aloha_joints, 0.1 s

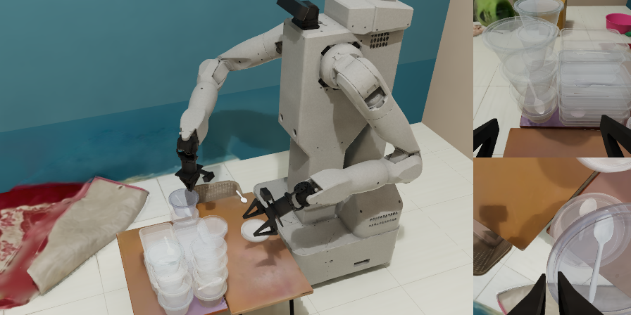R joints -55 -36 84 93 26 -18 77, 517 -64 167, -1 0 -100, 76 65 -1, 11. L joints -37 7 12 -128 10 24 4, 406 319 263, 93 3 -37, 2 -100 -1, 89. Camera 881 1503 1408, -28 -78 -56, -94 34 0
[-0.642, 0.114, 0.201, -2.236, 0.169, 0.415, 0.078, 0.99, -0.954, -0.625, 1.460, 1.624, 0.451, -0.319, 1.343, 0.12]

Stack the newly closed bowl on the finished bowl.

[-0.642, 0.114, 0.201, -2.236, 0.169, 0.415, 0.078, 0.99, -0.946, -0.624, 1.462, 1.621, 0.453, -0.325, 1.327, 0.09]
